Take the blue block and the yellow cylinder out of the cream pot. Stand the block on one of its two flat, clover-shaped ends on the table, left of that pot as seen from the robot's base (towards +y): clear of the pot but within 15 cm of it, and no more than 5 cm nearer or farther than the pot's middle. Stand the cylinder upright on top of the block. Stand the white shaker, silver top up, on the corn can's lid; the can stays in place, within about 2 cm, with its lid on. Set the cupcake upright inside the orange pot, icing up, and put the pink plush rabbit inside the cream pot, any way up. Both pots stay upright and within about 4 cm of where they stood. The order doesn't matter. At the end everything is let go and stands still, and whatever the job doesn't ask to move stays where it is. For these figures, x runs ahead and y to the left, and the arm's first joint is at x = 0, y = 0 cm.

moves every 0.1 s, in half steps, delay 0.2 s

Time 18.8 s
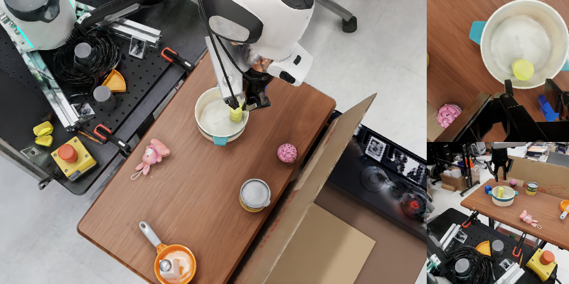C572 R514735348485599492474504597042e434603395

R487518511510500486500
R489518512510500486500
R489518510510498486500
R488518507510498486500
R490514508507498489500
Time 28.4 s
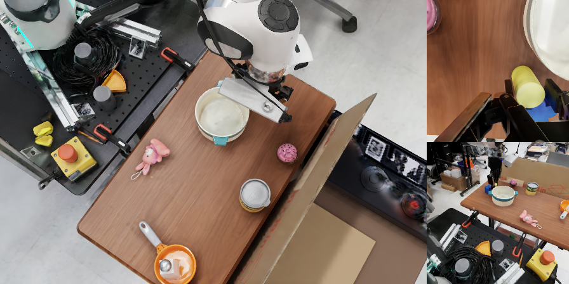C572 R524751356499600500412499547042e440609387

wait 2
R498500500500504500460
R498500500500504500460
R498500500500502500461
R500500502500502500470
R500500502500502500471
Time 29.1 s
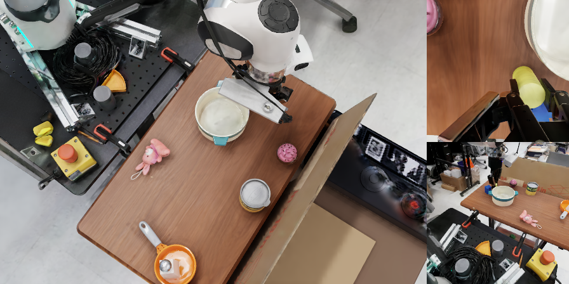C572 R524751355500600500412500547030e440609387

R500500502500502500471
hold
hold
hold
hold
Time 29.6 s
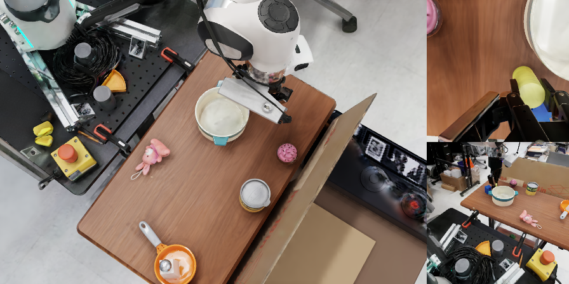C572 R524751355500600500412500548030e440609388

R500476502
R498452500
R498418500
R496390501
R492390508
R490402516
R488436532
R488466542
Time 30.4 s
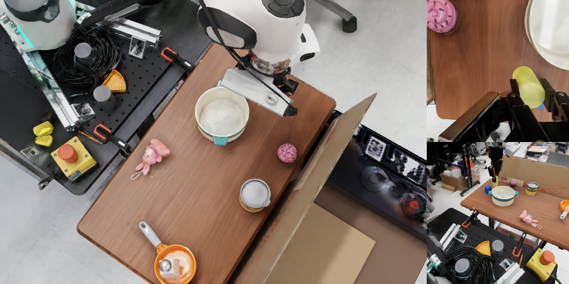C572 R526738354501600499412502548030e435605390

R485488546
R483500545
R480504538
R484502533
R485502529
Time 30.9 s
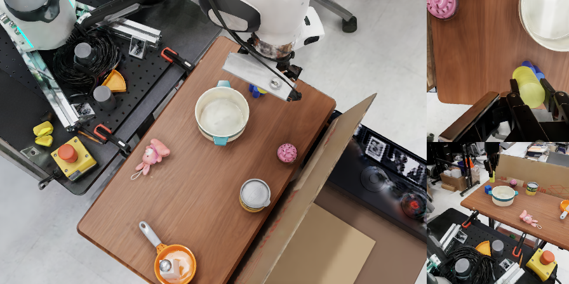C572 R527734360501600500412501548030e432603392

R487500528
R489502526
R490500522
R490498516
R491496512
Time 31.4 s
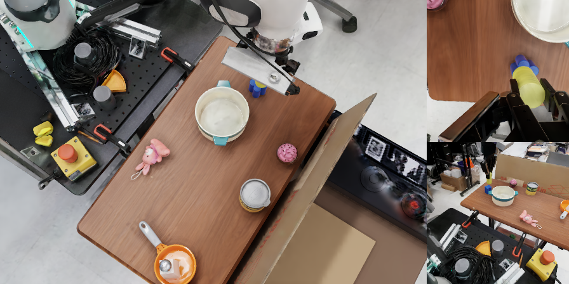C572 R526735364500600500412499548030e432602393

R492496508
R492494508
R492494508
R492494506
R492494506
R495494503
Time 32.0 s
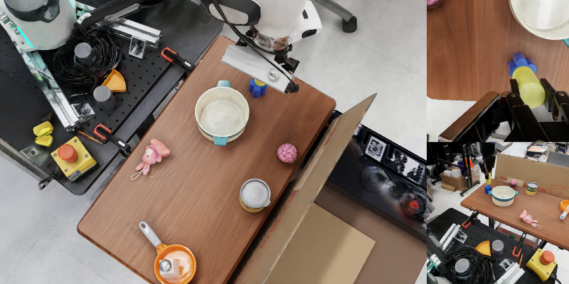C572 R526735365499600500412499548030e432602393

R496496501
hold
hold
hold
hold
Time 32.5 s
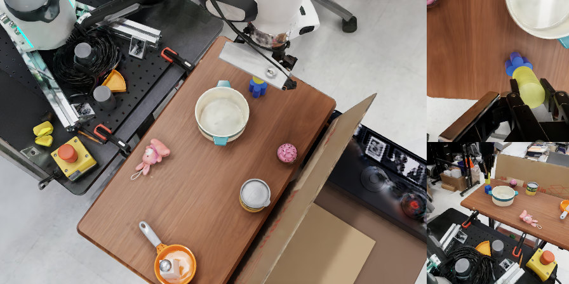C572 R525734365500600500412500548030e431602394

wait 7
R504502501
R504502501
R504502501
hold
hold
R509520498
R511538497
R509544498
R505542497
R505526497
R505512495
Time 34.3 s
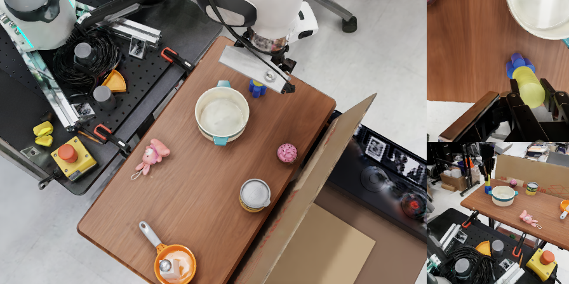C572 R525739366500600501412500548030e433603393

R505502495
R505502495
R505502495
R505502495
R505502495498500500525
R503502497498500500525
R502502499498500500525
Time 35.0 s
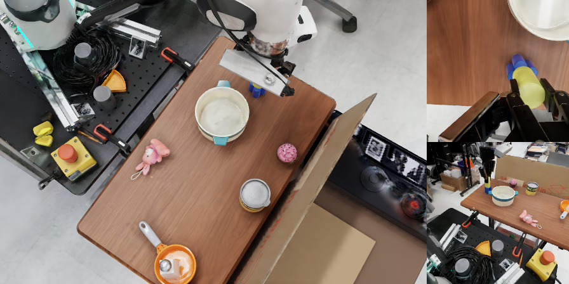C572 R525741365500600501412500548030e434604392

R500500498500500502516
R500498498500500502508
hold
R496498499
R494498501
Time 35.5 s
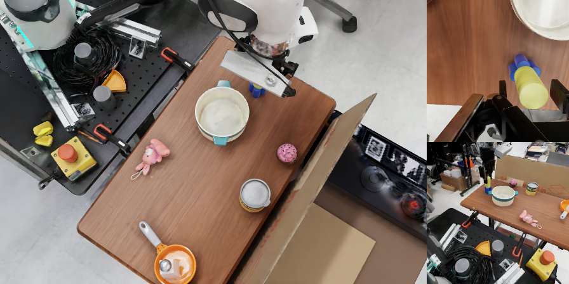C572 R526741365500600501412500548055e435604392

R494498501
R494498501
R496498501
hold
R496472501
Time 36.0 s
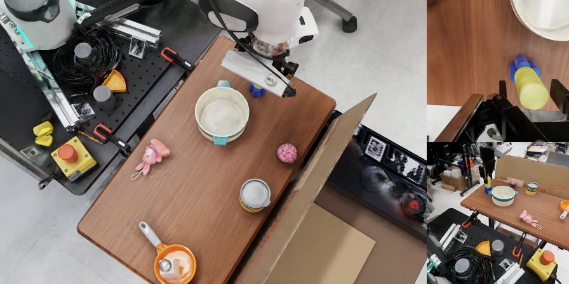C572 R526741365500600500412500548055e435604392

R493448502
R478418480499508498500
R464394460499516498500
R451412439501522496500
R442438424501524496500
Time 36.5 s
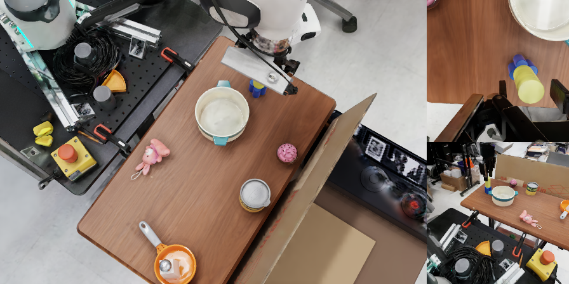C572 R526738364499600500413499549055e434603393

R439468421503524497500
R450492451505518497500
R454502454505518497500
R456504452505518495500
R455504440503520495500
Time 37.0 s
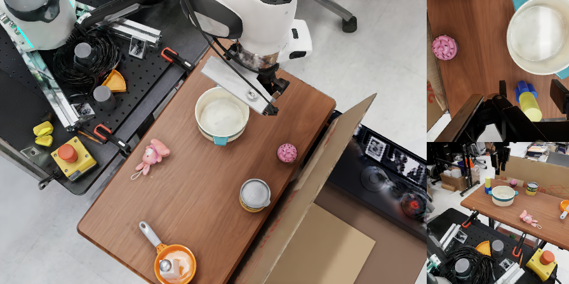C572 R518726348499600498421501561055e425599393

R464502454503516495500
R463502450503516495500
R464504446504518493500
R460504435504520493500
R471506450504516493500
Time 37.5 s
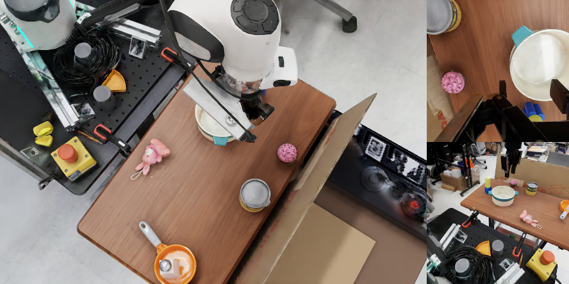C572 R511726336499600498427500569055e424599390

R472506446502516492500
R475508440502516492500
R473508427502520492500
R484508440502516492500
R483510434502516492500
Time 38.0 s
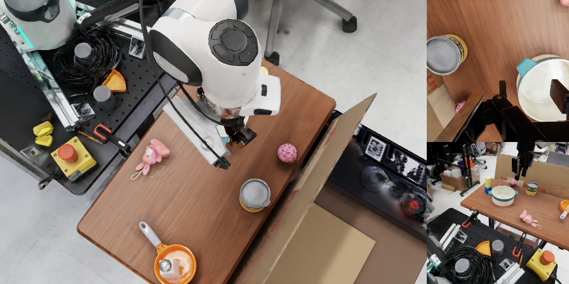C572 R503726325499600498436500577055e422599387

R484512430502516490500
R480512421502520490500
R487512437502514492500
R486512433502514492500
R485512428502514492500
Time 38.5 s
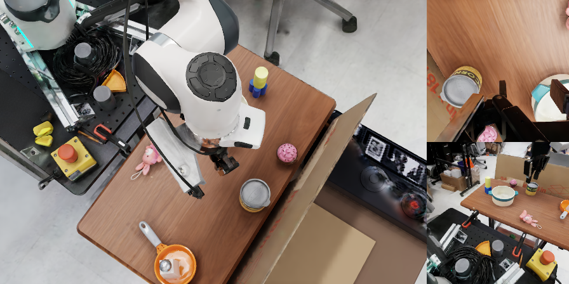C572 R496727312500600499446501584055e422600384

R479512419502518492500
R485510435502514492500
R482510430502514492500
R483510428502514492500
R477510418502518492500
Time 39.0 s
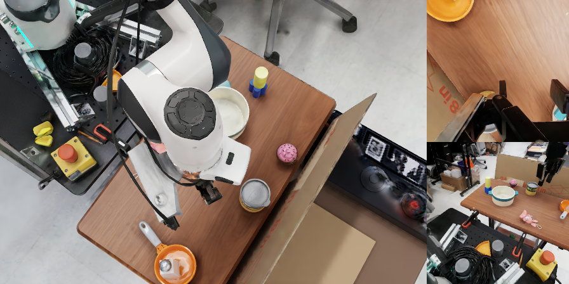C572 R491727300500600498454502589055e423602379

R485510437501512494500
R481512434503514495500
R482514432503516495500
R476514420503518495500
R483512436503514495500
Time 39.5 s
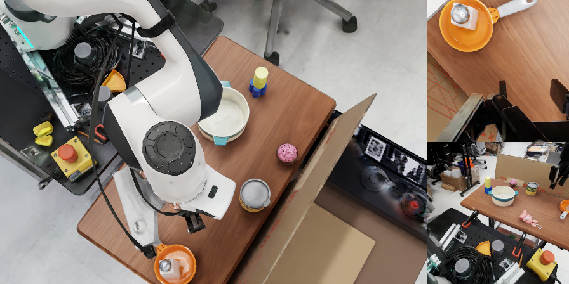C572 R485728286501600497464504593055e423605374

R482516432503516495500
R483518434504516493500
R485520435504516493500
R484520438503516495500
R493518455503512495500
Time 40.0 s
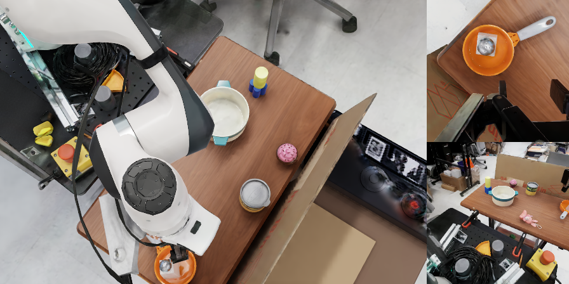C572 R479729275502600497473504596055e424608369

R499516463503512495500
R501516469503512495500
R501514471503512495500
R500514475501510494500
R499514477501510494500
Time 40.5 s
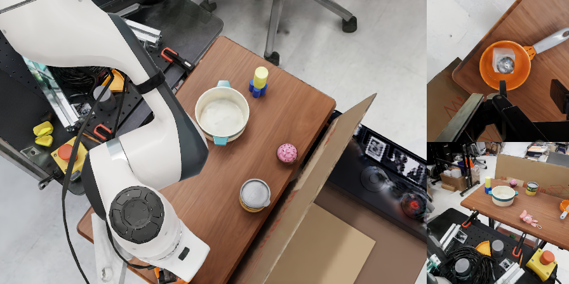C572 R476731266502600497480504598055e425612364

R501514480502510492500
R501514478502510492500
R501512478502510492500
R502512482501508494500
R505510487501504494500
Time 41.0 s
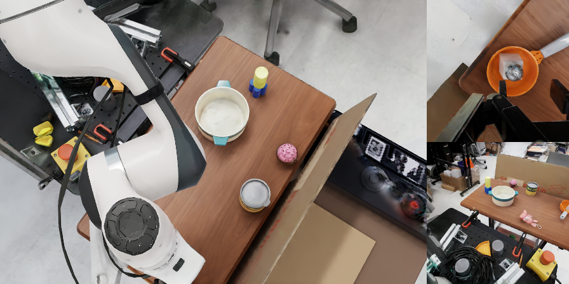C572 R474733263502600497486504599055e426614362

R508508494501502494500
R507506496501502494500
R507506496503502495500
R507506496503502495500
R505506495
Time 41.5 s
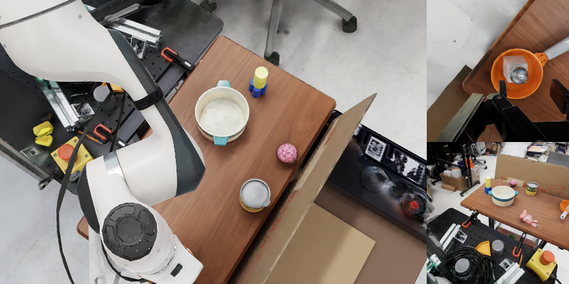C572 R474734261502600496488504599055e426615361

R505504497
hold
hold
R503498503
hold
